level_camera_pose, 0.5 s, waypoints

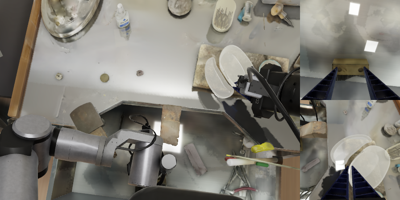R 194 780 234, -60 72 34, 22 -25 94, 9. L -30 1043 34, 0 100 -2, 100 0 6, 60. Camera 861, -3 97 25, 100 3 0
R549695309440572534522475594009 L493761259500600498600500506060

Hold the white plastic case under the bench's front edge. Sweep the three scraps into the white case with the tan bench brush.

R549695309440572534522475594000 L493761254501600494600499502103
